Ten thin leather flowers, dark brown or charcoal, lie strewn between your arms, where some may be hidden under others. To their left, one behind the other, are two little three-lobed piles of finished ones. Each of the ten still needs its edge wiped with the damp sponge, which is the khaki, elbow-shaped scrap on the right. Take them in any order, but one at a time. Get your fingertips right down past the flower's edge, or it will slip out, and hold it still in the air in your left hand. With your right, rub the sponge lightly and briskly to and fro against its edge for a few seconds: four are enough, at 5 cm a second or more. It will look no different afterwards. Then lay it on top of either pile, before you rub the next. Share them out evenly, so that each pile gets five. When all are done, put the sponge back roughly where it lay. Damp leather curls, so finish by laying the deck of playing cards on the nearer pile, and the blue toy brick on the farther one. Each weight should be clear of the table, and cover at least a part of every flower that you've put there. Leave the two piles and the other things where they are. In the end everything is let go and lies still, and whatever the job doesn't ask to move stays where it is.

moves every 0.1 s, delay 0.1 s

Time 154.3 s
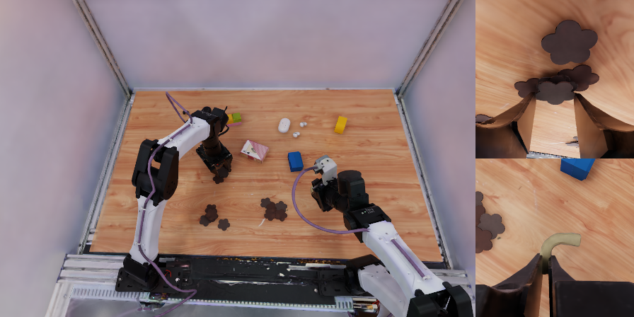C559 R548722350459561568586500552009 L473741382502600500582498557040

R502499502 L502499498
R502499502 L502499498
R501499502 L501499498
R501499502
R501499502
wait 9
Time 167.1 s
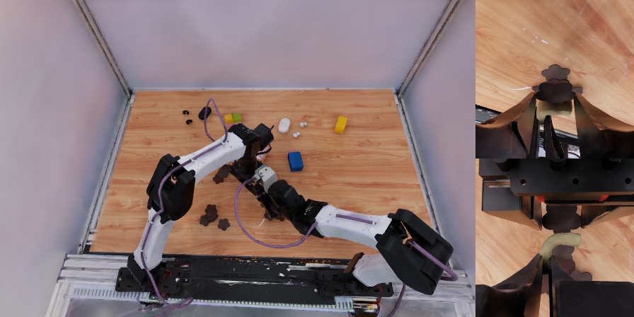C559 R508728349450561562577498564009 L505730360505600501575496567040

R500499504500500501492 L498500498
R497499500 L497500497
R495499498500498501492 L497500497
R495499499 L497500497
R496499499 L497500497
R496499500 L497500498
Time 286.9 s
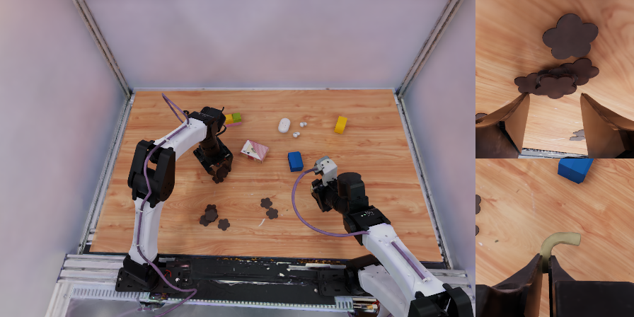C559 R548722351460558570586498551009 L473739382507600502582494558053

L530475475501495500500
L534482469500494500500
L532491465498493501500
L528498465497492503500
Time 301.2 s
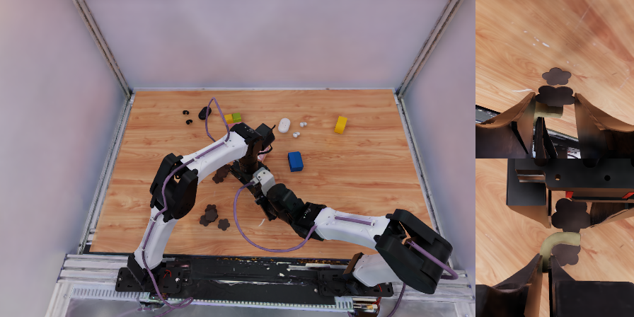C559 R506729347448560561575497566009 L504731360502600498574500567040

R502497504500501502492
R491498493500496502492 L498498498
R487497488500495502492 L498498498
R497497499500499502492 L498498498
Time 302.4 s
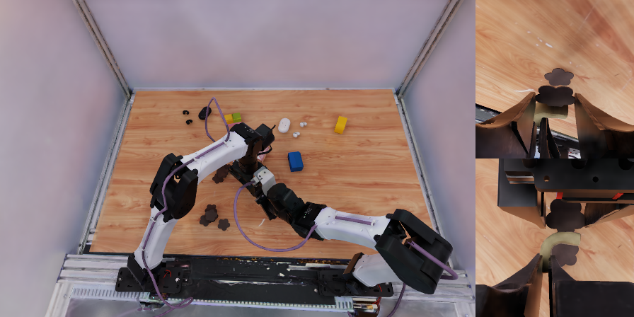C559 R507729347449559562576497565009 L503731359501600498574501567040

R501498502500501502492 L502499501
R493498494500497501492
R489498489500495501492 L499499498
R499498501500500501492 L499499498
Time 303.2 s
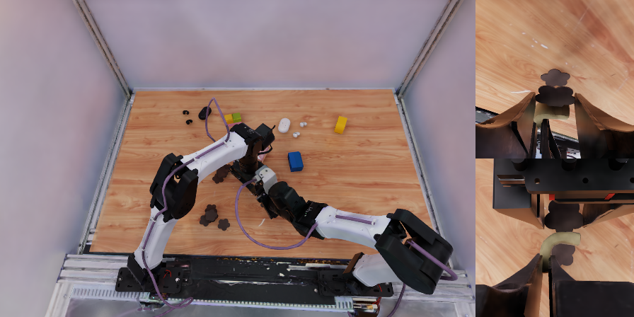C559 R508729348449559562576498565009 L504731360502600499574499567040

R489498489500495501492 L499498498
R500498501500501501492 L499498498
R512498513500506502492 L501498501
R508498510500504502492 L503498503
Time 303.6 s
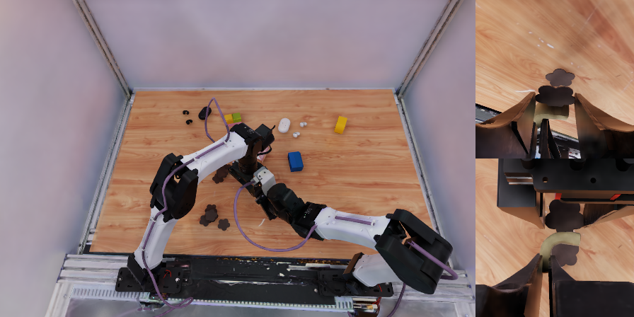C559 R506729347448559562575497566009 L503731359501600497574501567040

R501498503500501502492 L503498502
R493498494500498501492 L500498500
R489498489500496501492 L500498499
R496498497500499501492 L500498499
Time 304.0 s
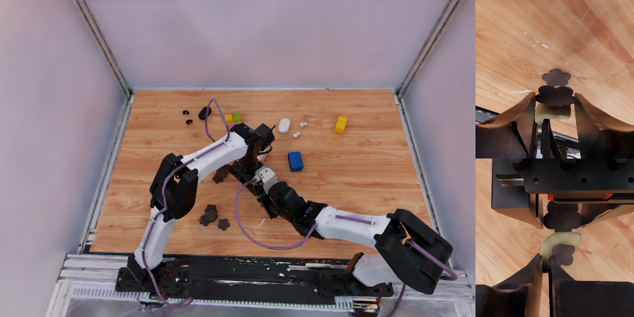C559 R507729348449559562576497565009 L503731359501600498574501567040

R503498504500501502492 L502498501
R509498511499504502492 L503498503
R511498513499505502492 L503498503
R511498513500505502492 L502498502
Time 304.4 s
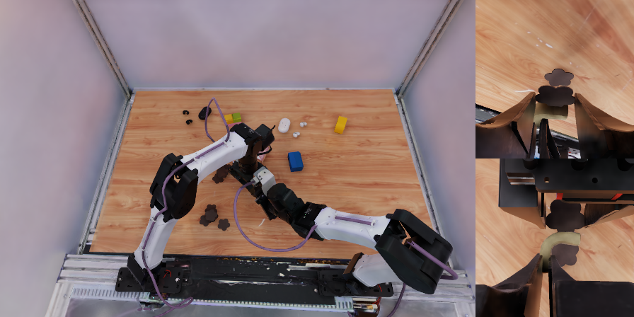C559 R507729348449559562576497565009 L504731359502600498574500567040

R506498508500503501492
R502498504 L498498498
R500498501500501501492 L497498497
R498498499500500501492 L497498497
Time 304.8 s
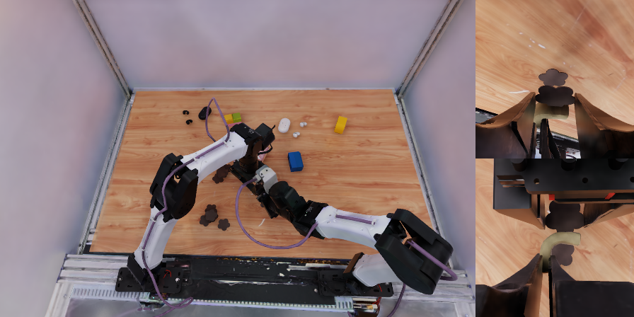C559 R508729348449559562576498564009 L505731360503600499574498567040

R498498499 L497498497
R499498500 L497498497
R500497501 L498499498
R501498503
R501498503
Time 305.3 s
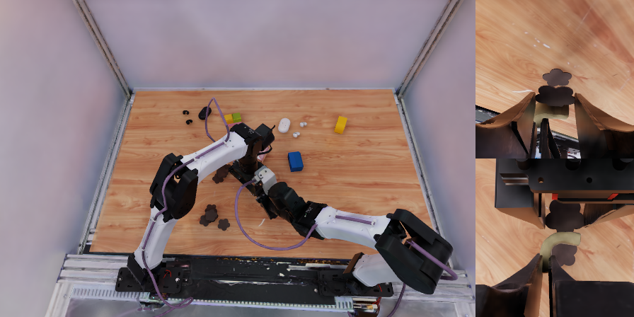C559 R507729348448559562576498565009 L504731360502600498574500567040

R501498503
R501498503
R502498503
R502498502
R501499501
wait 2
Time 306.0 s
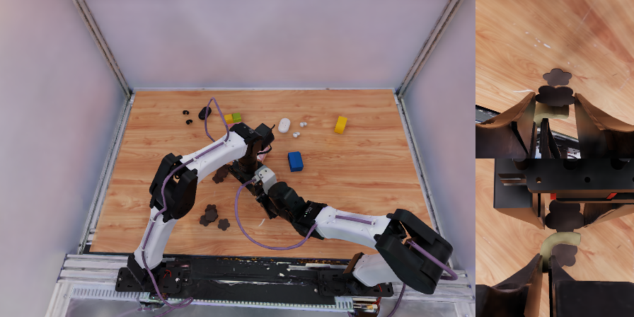C559 R507728348448559562576499565009 L504731360502600498574500567040

R501499501
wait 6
R512497501501501500492 L489500501500503501490
R523496502501503500492 L476500503500506502490
R535495502500504500492 L463501497500508503490
R544498500499504499492 L452506489499509504490
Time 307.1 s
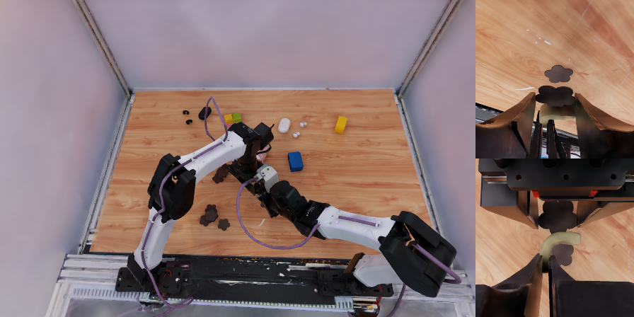C559 R509725350449557565578499562009 L502729359503600498576499565040

R546509493496502496492 L449511489500509506490
R544517486494499495492 L452511491503509505490
R542520483492497495492 L456512494505509504490
R541520481491496495492 L455513493505509504490
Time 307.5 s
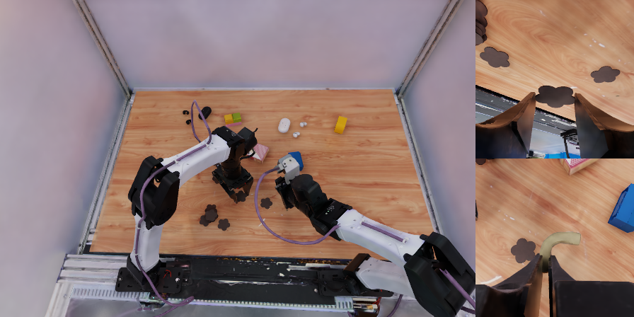C559 R523719354456552574585497553009 L488728351499600493582505558040

R527520481491494496492 L466513501506506504490
R525521480491493496492 L466514502506506504490
R525524479490493497492 L464517501506506505490
R529524479490493497492 L459519496505506506490
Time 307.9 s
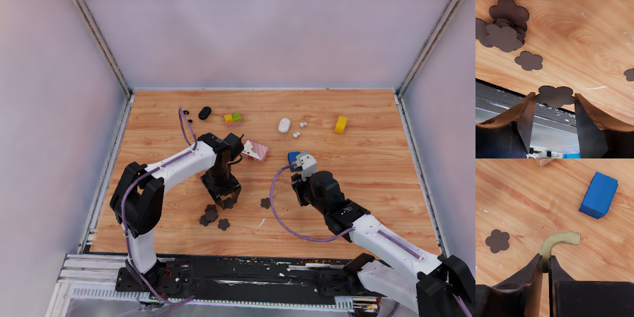C559 R535718355460552575587496549009 L478728344499600493586504551040

R525521481491494498492 L462516499506505506490
R517521480491492499492 L471519505507506506490
R511523479490492499492 L478524508506506506490
R509523479490492499492 L481528509505506506490
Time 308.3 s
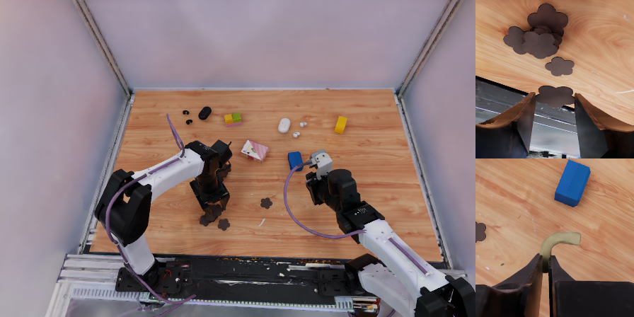C559 R544716356464553577589495545009 L470729340498600493588505547040

R507522480491492500492 L482528510505504506490
R504521481491492500492 L483525511505503506490
R502521482492492501492 L485523512506503506490
R497521482492492501492 L487519513506502506490
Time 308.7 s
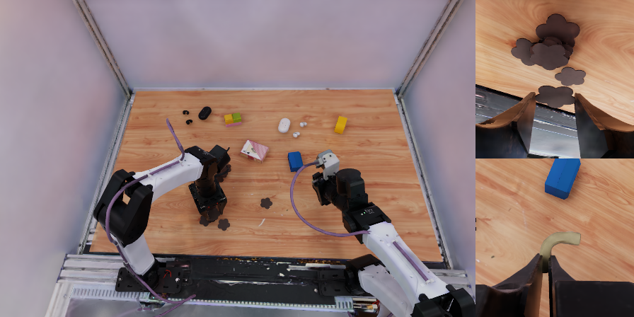C559 R550717355466554577590495544009 L468733339497600493591506542040

R494521483492492501492 L488519513505501506490
R492521483492492501492 L489520512505500505490
R492521483492492501492 L489520511504499505490
R492521483492492502492 L489521511504499506490
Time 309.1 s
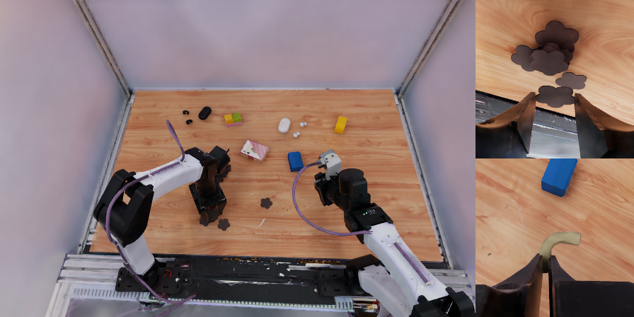C559 R550716355466554577590494544009 L468735339497600495591505540040

R491521483492492502492 L489519511504499506490
R492518485493493502492 L489518512504499506490
R494512489495495501492 L489518511503499506490
R495505495497497501492 L489518510503499506490
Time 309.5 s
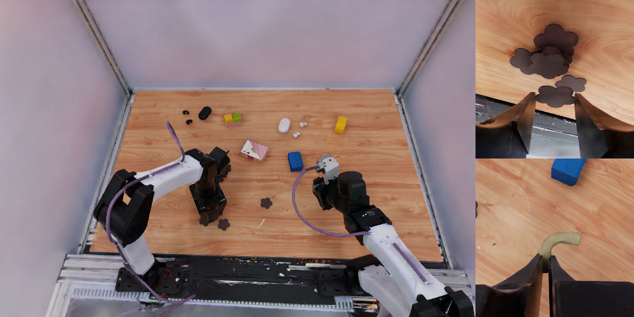C559 R549721351462558572587497549009 L468735340497600496591505540040

R497502498 L488518510503498506490
L488518510503498506490
L489516508502499506490
L492512506501499505490
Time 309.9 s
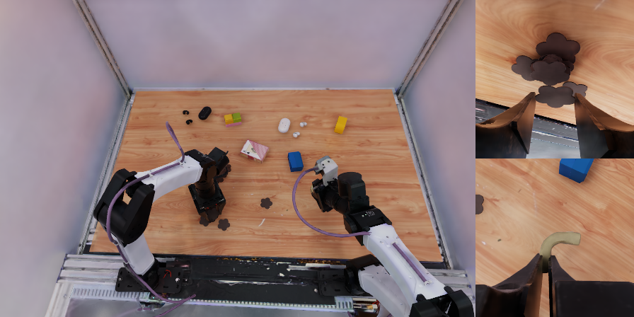C559 R548721350460559570586499551009 L466737341495600497591505541040

L496507503501500503490
L498502501
hold
R501499501
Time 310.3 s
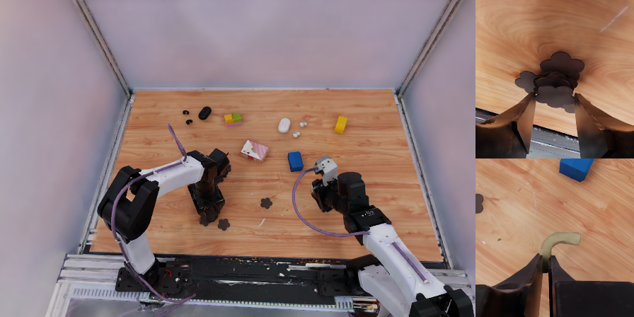C559 R548722350460559570586499551009 L465740342492600499591508541040

R501499501
R501499501
R501499501
R501499501
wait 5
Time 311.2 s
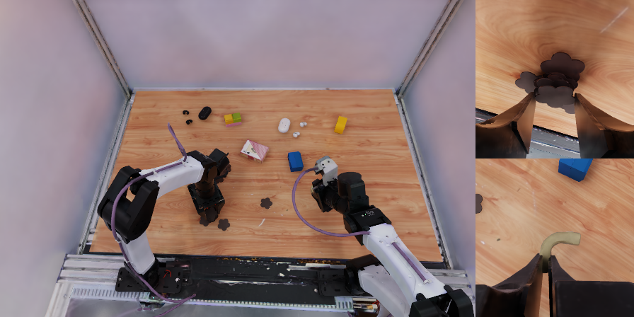C559 R548722350460559570586499550009 L465740342491600499591508541040

hold
L500499499500500500514
L500499500500500500514
L500499500500500500512
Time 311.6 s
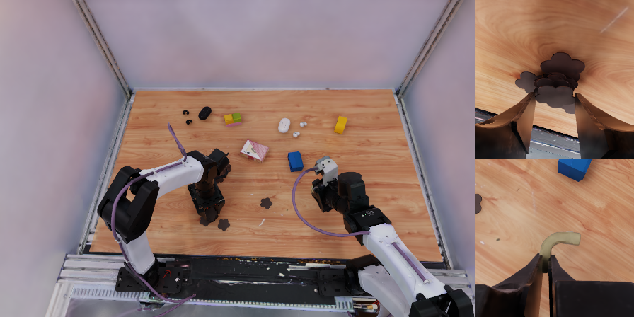C559 R549722350460559570587499550009 L465740342491600499591508541051

hold
hold
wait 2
L502488500
L504477501500498500500
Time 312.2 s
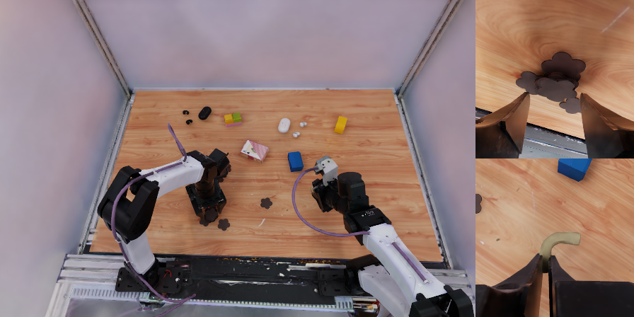C559 R549722350460559570587499550009 L464740342491600498591509541052

L518473505501495498500
L534471512503491496500
L540477513503490496500
L545486509501489497500
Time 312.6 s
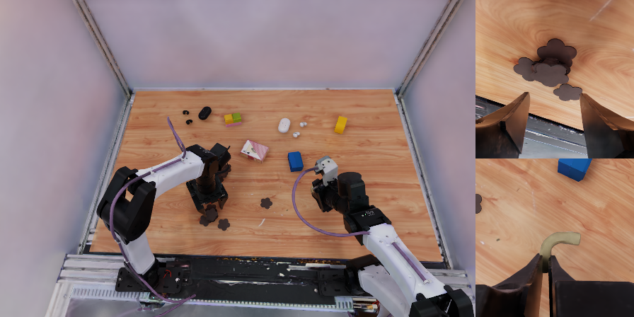C559 R549722350460559570587499550009 L470732345494600501589505546052

L547496507499488498500
L546502507498487499500
L548503508499486498500
L550502510500486497500
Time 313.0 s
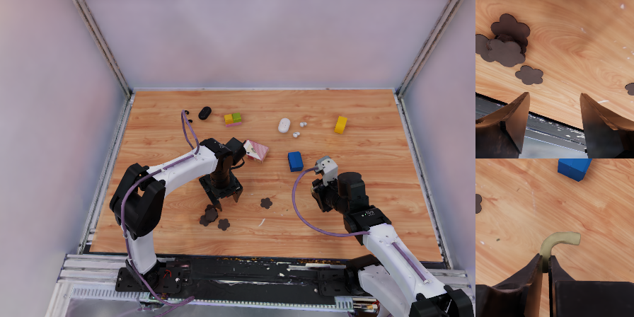C559 R549722350460559570587499550009 L480731347495600500585504553052

L549502510500486497500
L551503510500486497500
L549505509499486497500
L547505508499487498500
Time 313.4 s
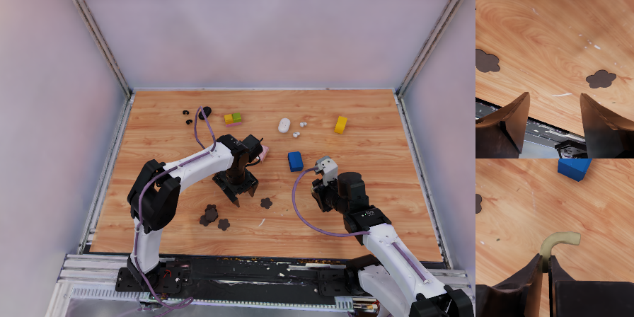C559 R549722350460559570587499550009 L494730351498600502578501562052

L535505505499490498500
L529508503499490499500
L524511501499490499500
L525512503500490498500
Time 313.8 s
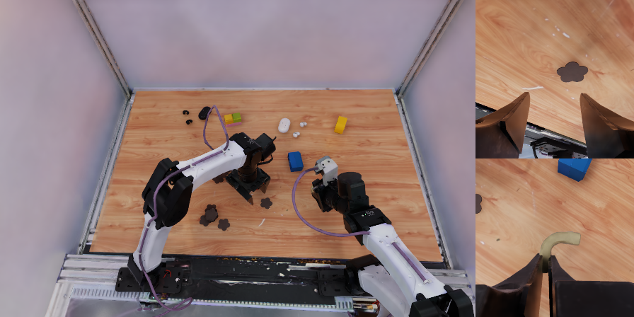C559 R549722350460559570587499550009 L503731353499600502572499569052

L524513502500492498500
L521511502500494497500
L519510504501496497500
L517511504501497497500
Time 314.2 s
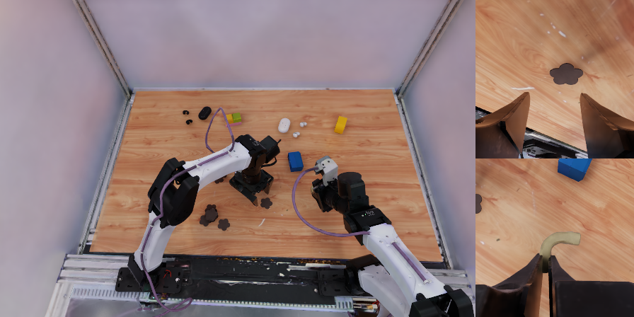C559 R549722350460559570587499550009 L506734353499600501567501575052

L515513504502498497500
L515515503501499497500
L514516502
L511517500
